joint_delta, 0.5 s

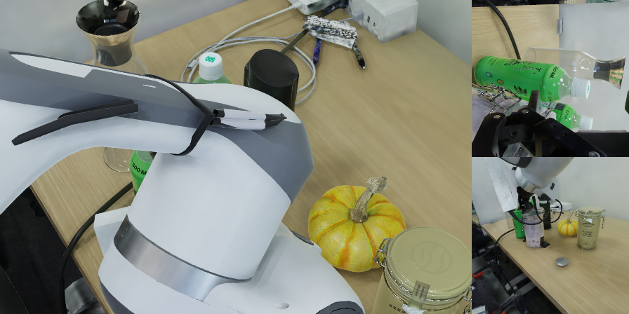R joints 18 -27 -47 -157 47 109 -44, 346 57 220, 11 90 -41, 5 41 91, 88. Camera 121 -404 788, 40 56 -73, 82 -58 0

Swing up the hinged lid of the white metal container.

R536533511602527472566500
